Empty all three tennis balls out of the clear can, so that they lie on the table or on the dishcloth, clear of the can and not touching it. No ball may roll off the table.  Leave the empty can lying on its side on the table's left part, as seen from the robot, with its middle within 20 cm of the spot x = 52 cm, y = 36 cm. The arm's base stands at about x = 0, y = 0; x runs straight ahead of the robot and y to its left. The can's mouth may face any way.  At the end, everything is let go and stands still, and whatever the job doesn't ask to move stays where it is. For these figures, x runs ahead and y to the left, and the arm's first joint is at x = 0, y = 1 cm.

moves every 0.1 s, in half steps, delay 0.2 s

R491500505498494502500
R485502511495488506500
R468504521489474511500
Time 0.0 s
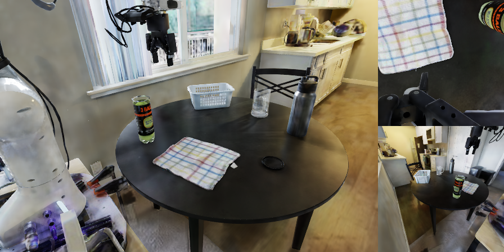C527 R477536437504600503434500575089e394454348

R457502530485462515500
R450500539480456518500
R449500545478452518500
R451502546476450518500
R453504546474450518500
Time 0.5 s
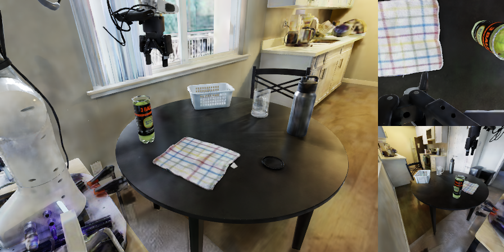C527 R468537441497600494420501560089e398454351

R458504544471450513500
R460504542471450511500
R462504543469448509500
R462506543469448509500
R464506543467450507500
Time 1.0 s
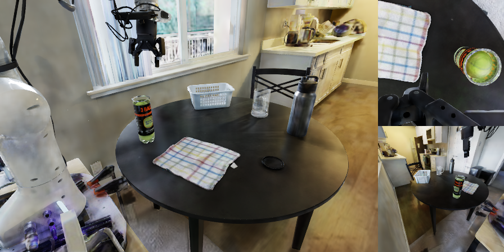C527 R457540448492597477406500533089e404455362

R464508543467450505500
R464510543466452503500
R464512543466452503500
R464514543466452501500
R466516545466452499500
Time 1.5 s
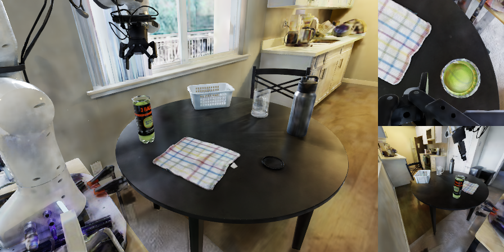C527 R447543455500590456400501502089e410458375

R468518545464452497500
R468520545464454495500
R468524545465454493500
R468526545465456491500
R468532543465456489500
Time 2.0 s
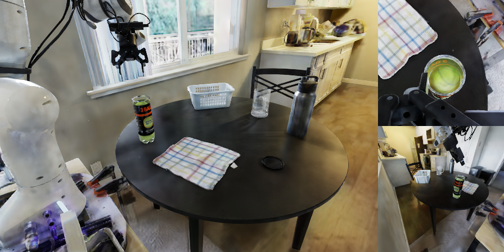C527 R438549461518578440404501472089e411465389

R468534543465458487500
R468540543465460483500
R470546543464460480500
R472554542464462478500
R472562540464464476500
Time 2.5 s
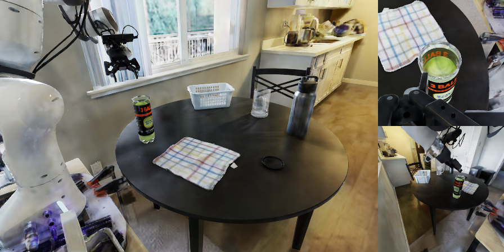C527 R430557467542561433415501447089e408475404

R476570536464468474500
R481576532466472473500
R489560527474480477500
R498556522478486480500
R504546518482492480500
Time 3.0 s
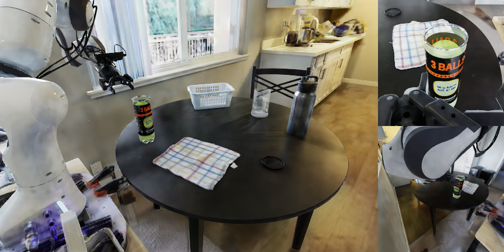C527 R424572471565538435429500429089e402488417

R506540517484494482500
R504534516487496485500
R502528516489496485500
R500516516493498489500
R503510514493498489500
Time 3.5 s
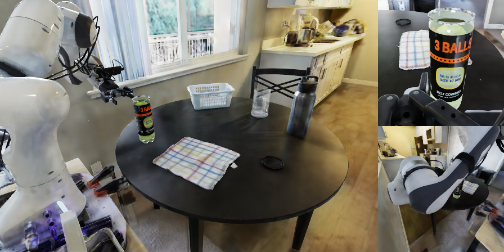C527 R424583471571526435433499426089e398499424

R503506512495500491500
R505506511495500491500
R505506511495500491500
R505508511495500491500
R503508510495498491500
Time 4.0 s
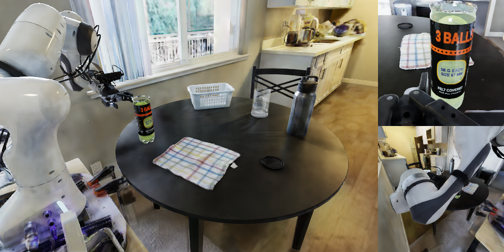C527 R424586472573521435433499426089e396505426

R503502510497498494500
R503496510499498494500
R503490510
R503486510
R503486510
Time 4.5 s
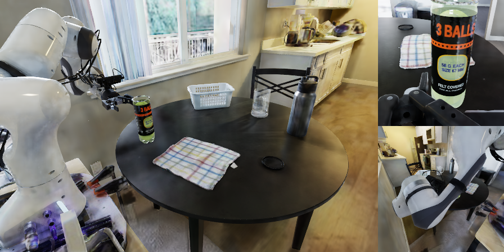C527 R424589472573518435434499425089e396508427

R503488508
R503490508
R502496504
hold
hold
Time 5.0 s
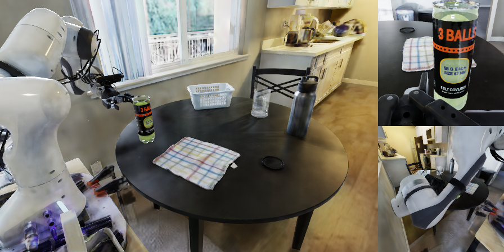C527 R424587473574517435434501425089e395508427

hold
hold
hold
R511504491
R524510482
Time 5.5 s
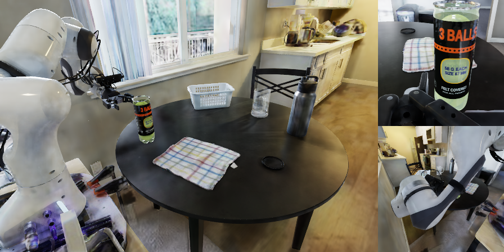C527 R425588473574517435434500425089e395509428

R543520470
R558532457500500502500
R573540449
R580540441
R561526450
R553516449506498503500
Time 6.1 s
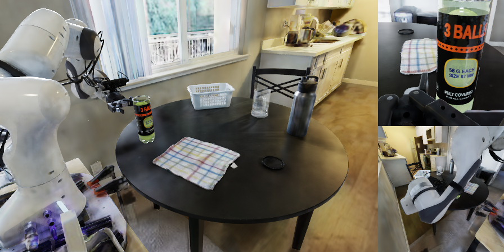C527 R434593468573514433433498426089e399508428

R545508448508498503500
R532502457508496501500
R532498455508496501500
R532496455508496501500
R528496460510498501500
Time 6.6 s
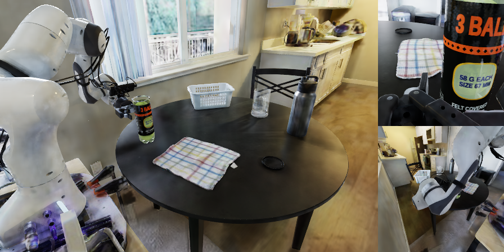C527 R442596462573514433433496426089e404505426

R528496460510498501500
R526496462510498501500
R524498464510498501500
R517498469510498501500
R515498469510498501500
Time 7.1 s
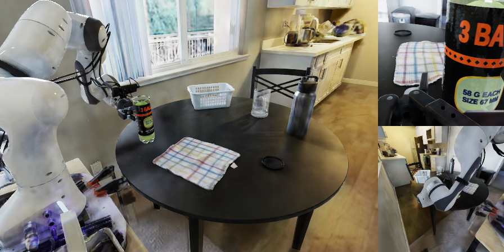C527 R447596458573513433433496426089e406502425

R515498471510498501500
R515498469510498501500
R517498467510498501500
R515500471510498501500
R510500475510498501500
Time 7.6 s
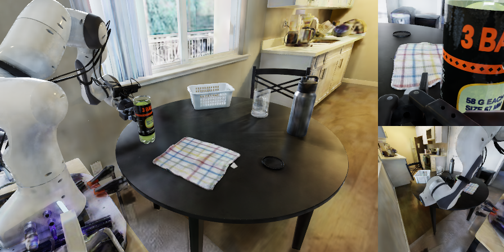C527 R449596455573513433433496426089e407500424

R508500481510498501500
R506500482510498501500
R505500484510498501500
R505500484510498501500
R504498484508498501500
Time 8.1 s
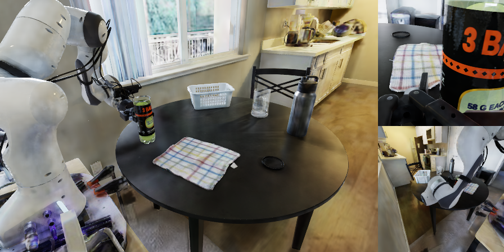C527 R450596454573514433433497426089e408498423

R502498484
R499500486
R497502492
R494504495
R494504501
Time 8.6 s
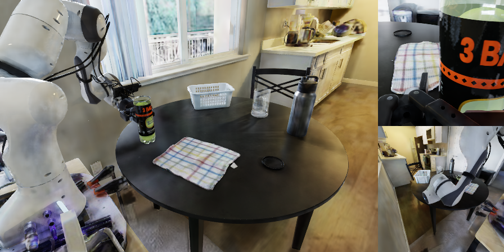C527 R451595452574517434434500425089e409495421

R496504504
R498502504
hold
hold
hold
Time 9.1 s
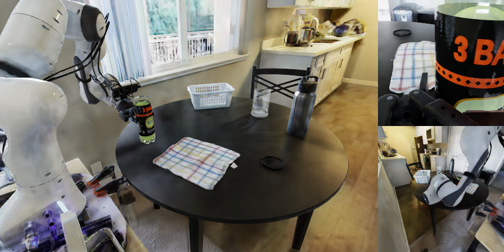C527 R450596452574517435434499425089e409495421

hold
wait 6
R500502500498500500460
R500500500498500500460
R500498500498500500460
R500498500500500500460
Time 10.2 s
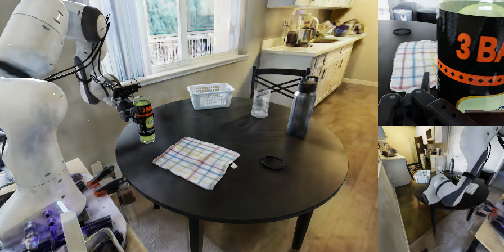C527 R450596452574517434434499425076e409495421

R500498500500500500460
R500498500500500500460
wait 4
R500488498504500504490
R500480498507500509490
R505470492516496520490
R511460487525492531490
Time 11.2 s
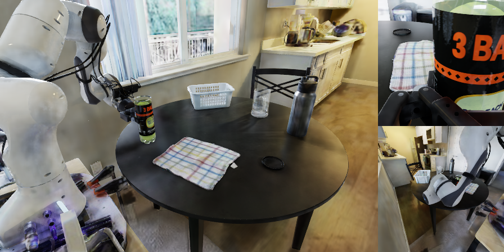C527 R450596452573517434433499425075e410493420

R519458472530488539490
R524458456532484543490
R526468440532480545490
R525478430530478545490
R523492424528476545490
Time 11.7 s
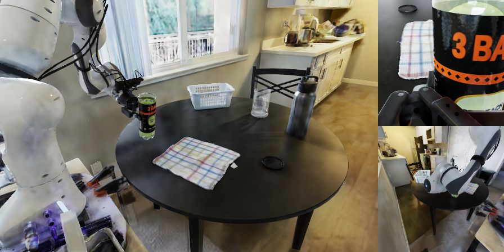C527 R454593453571542444438499421075e413480409

R522500422528474545490
R522506422526472545490
R521510424526472545490
R523512426526470543490
R525514428524470542490
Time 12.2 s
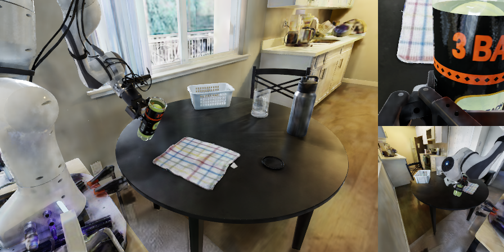C527 R459597444561569462450497413075e414464388

R524514434524472542490
R524516440524472544490
R519518446524474546490
R515520451522476548490
R510522457522480548490
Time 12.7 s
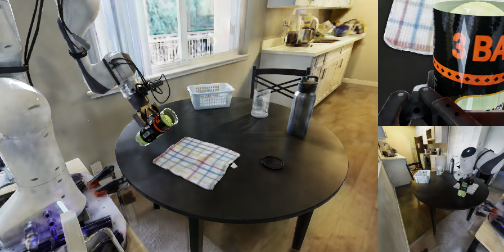C527 R465603434543588481465496406075e413458374

R509524465522482548490
R506524474522484546490
R506522482520486542490
R505520488517488534490
R507520495515490528490
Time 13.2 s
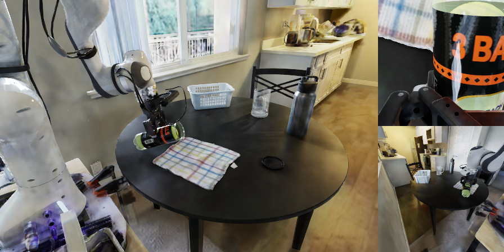C527 R468609427513599492475495403075e417458370

R506520499514494523490
R510518503512496521490
R510518505512496519490
R510512505509496515490
R508512505507498515490
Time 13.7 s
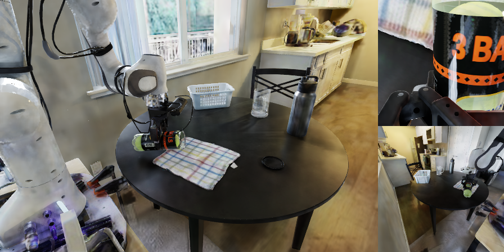C527 R468613425496600498479497402075e421459371

R508510505507498515490
R506506505507500513490
R508502505505500507490
R506498503
R504496502
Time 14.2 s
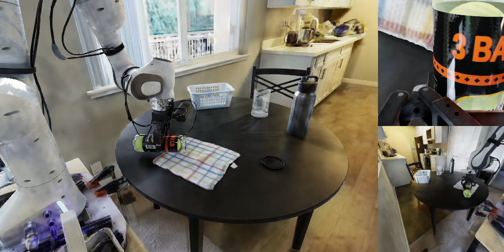C527 R468615425487599501480498402075e425461373

R504494502
R504494502
R506494501
R504494500
R502494500
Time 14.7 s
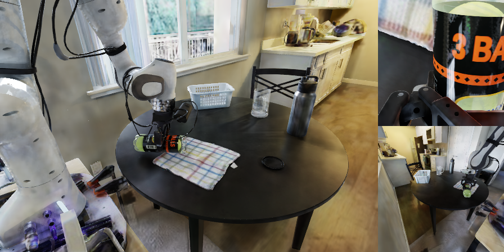C527 R468615426487599501480499402075e425461373

R500496500
R498496500
R498496498
R500496498
R500496498
R500496498
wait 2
R498500496
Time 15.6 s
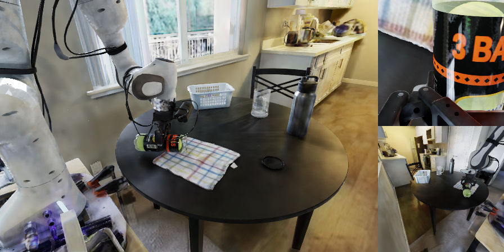C527 R469615426487599502480500402075e425461373

R496500496
R496500496
R498500496
hold
hold
hold
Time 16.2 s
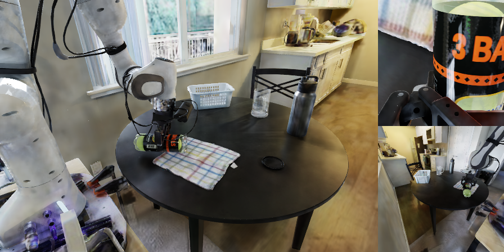C527 R469615426487599502480499402075e425461373

hold
R504496500503500514490
R506490499505500527490
R508488503507500535490
R511488511509500535490
R496496524507500531490
R481506534507500527490
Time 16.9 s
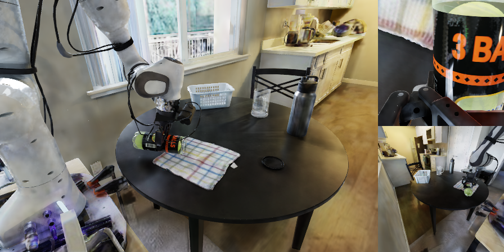C527 R468612424473596505480499402075e426461372

R459512548504498522490
R444512557504498518490
R437510566502498516490
R433506574502500516490
R450508564501500512490
